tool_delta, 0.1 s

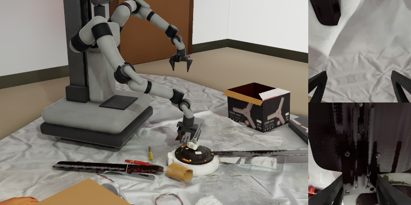R 157 814 1652, -12 99 -9, 97 10 -24, 42. L 167 588 2212, 0 100 0, -94 0 35, 89. Camera 896, 0 34 94, 100 0 0

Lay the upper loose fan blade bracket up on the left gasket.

R499499502501501500515 L500500500
